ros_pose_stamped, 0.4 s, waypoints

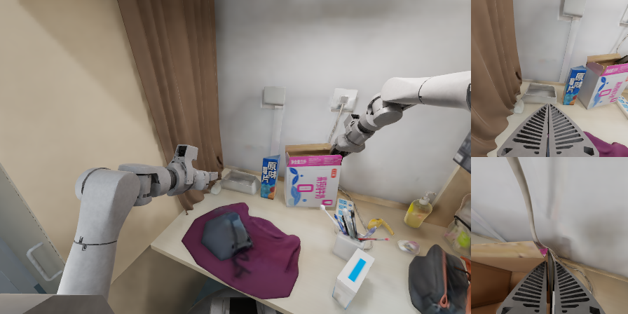R 530 -422 243, 58 1 -81, -11 -99 -9, 11. L 358 101 261, 79 -41 -45, -40 -91 12, 0. Base. Camera -241 24 647, 89 0 -46, 0 -100 0
right_pose: {position: {x: 0.5296, y: -0.4224, z: 0.2430}, orientation: {x: -0.950, y: 0.068, z: -0.305, w: 0.025}}
right_gripper: {position: 0.0109}
left_pose: {position: {x: 0.3580, y: 0.1008, z: 0.2613}, orientation: {x: 0.841, y: -0.143, z: 0.498, w: 0.158}}
left_gripper: {position: 0.0000}
base: {forward: 0.0000, left: 0.0000, turn_left: 0.000}

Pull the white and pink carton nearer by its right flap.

right_pose: {position: {x: 0.5332, y: -0.4193, z: 0.2510}, orientation: {x: -0.946, y: 0.076, z: -0.310, w: 0.051}}
right_gripper: {position: 0.0000}
base: {forward: -0.0001, left: 0.0000, turn_left: 0.000}
